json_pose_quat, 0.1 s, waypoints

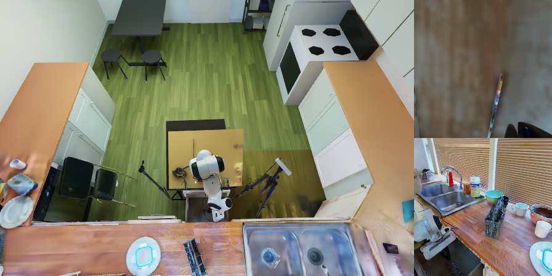R 323 10 -117, 2 -46 -89, 100 6 -1, 3. Camera 576 -22 1701, -48 3 -88, 7 100 0
{"arm": {"position": [0.323, 0.010, -0.117], "rotation": [0.169, 0.665, 0.708, -0.166], "gripper": 0.003}}

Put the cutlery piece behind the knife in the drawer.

{"arm": {"position": [0.315, 0.020, -0.152], "rotation": [0.155, 0.671, 0.710, -0.149], "gripper": 0.000}}
